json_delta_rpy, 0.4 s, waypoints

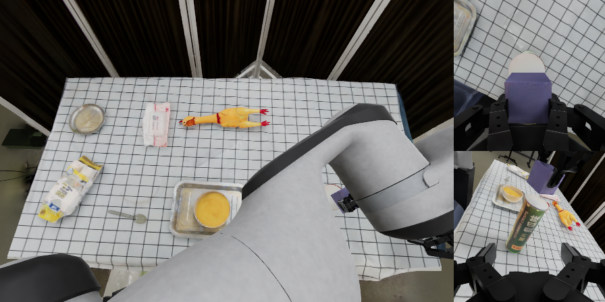R 301 -459 216, 24 88 -41, 92 -7 39, 85. L 332 -295 273, 0 1 -100, 50 -87 -1, 41. Camera 214 -1 836, 36 1 -93, 5 -100 1

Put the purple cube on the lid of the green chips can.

{"left": {"position": {"x": -2.1, "y": 0.8, "z": -2.2}, "rotation": {"roll": -0.1, "pitch": 0.0, "yaw": -0.2}, "grip": 0.01}}
